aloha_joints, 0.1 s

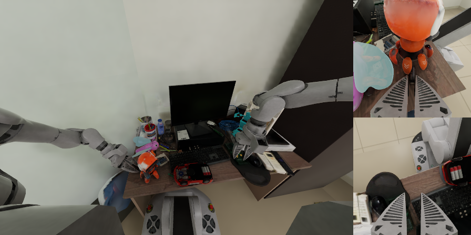R joints 69 -72 -159 -115 -18 40 58, 230 -329 148, 0 0 -100, 20 98 0, 39. L joints -24 63 152 -71 -45 -40 -49, 234 278 20, -10 -63 -77, -99 16 0, 16. Base. Camera -117 25 645, 84 0 -55, -1 -100 -1
[-0.412, 1.103, 2.645, -1.242, -0.782, -0.704, -0.852, 0.13, 1.208, -1.258, -2.771, -2.013, -0.318, 0.694, 1.006, 0.32, 0.000, 0.000, 0.000]

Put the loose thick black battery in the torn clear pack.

[-0.412, 1.103, 2.645, -1.242, -0.781, -0.703, -0.852, 0.12, 1.208, -1.258, -2.771, -2.013, -0.318, 0.694, 1.006, 0.33, 0.000, 0.000, -0.001]
